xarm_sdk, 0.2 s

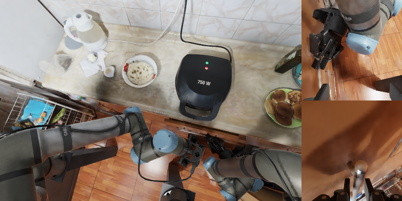R 363 -467 -129, 57 75 -34, -50 0 -86, 24. L 261 -378 32, -9 -49 -87, -98 18 1, 87. Camera 294 -250 814, 22 18 -96, 25 -96 -13
right.set_servo_cartesian([363.2, -467.2, -128.7, -111.3, 21.8, -45.9])
right.set_gripper_position(237)
left.set_servo_cartesian([260.9, -378.0, 32.3, 179.5, -29.8, -99.9])
left.set_gripper_position(847)

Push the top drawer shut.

right.set_servo_cartesian([379.9, -467.0, -128.6, -111.2, 21.8, -45.8])
right.set_gripper_position(240)
left.set_servo_cartesian([260.8, -377.9, 32.0, 179.4, -29.8, -99.8])
left.set_gripper_position(849)
